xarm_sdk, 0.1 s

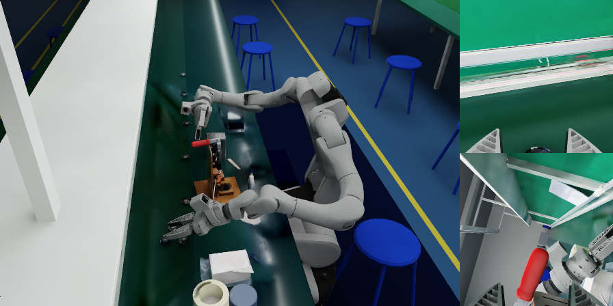R 486 12 273, 10 99 4, 27 1 -96, 55. L 617 371 73, 85 -21 -49, -24 -97 0, 55. Camera 513 1510 1184, -8 -82 -56, -99 10 0
right.set_servo_cartesian([486.4, 12.5, 272.7, -87.6, -15.7, -6.6])
right.set_gripper_position(391)
left.set_servo_cartesian([616.6, 371.2, 72.5, -179.4, -60.7, -14.5])
left.set_gripper_position(390)

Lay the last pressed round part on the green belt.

right.set_servo_cartesian([486.4, 12.4, 272.9, -87.6, -15.7, -6.5])
right.set_gripper_position(398)
left.set_servo_cartesian([589.5, 373.5, 89.7, -180.0, -59.6, -14.3])
left.set_gripper_position(396)
